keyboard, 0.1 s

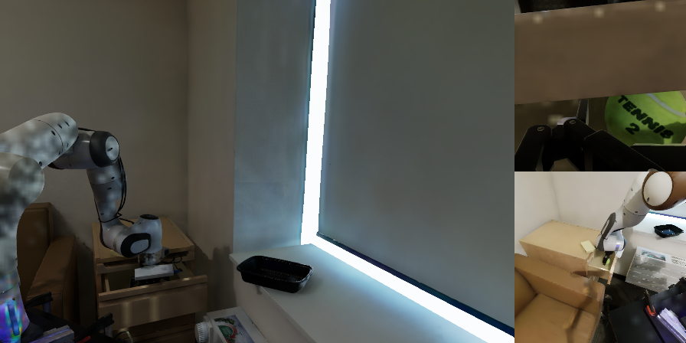R -402 694 1307, -3 100 8, -94 0 -35, 89. Camera 530, 0 13 99, 100 -2 0

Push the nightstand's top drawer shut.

> x1
